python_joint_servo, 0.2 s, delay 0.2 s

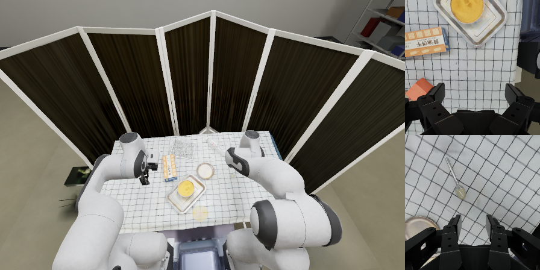R joints 3 -14 -7 -149 -2 135 10, 423 -278 204, 0 1 -100, -85 -53 -1, 36. L joints 1 -40 0 -153 0 113 45, 333 255 312, -1 -1 -100, -100 -2 1, 85. Camera -95 -13 1155, 64 -3 -77, -4 -100 1
right.servo_j([0.051, -0.240, -0.125, -2.593, -0.027, 2.354, 0.180])
right.gripper.move(0.036)
left.servo_j([0.015, -0.696, 0.001, -2.666, -0.005, 1.965, 0.781])
left.gripper.move(0.085)

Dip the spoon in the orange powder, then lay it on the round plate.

right.servo_j([0.068, 0.029, -0.160, -2.463, 0.008, 2.489, -0.133])
